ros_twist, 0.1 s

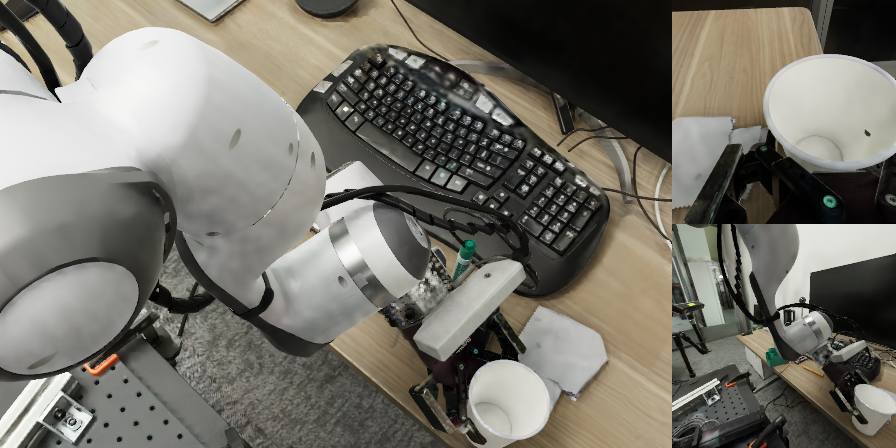R 567 -255 51, 1 -82 -57, -100 -1 0, 79. Camera 257 -294 873, 37 37 -85, 71 -70 0

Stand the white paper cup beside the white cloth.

twist: {linear: {x: 0.000, y: 0.117, z: 0.024}, angular: {x: 0.00, y: 0.00, z: 0.00}}
gripper: {position: 0.088}
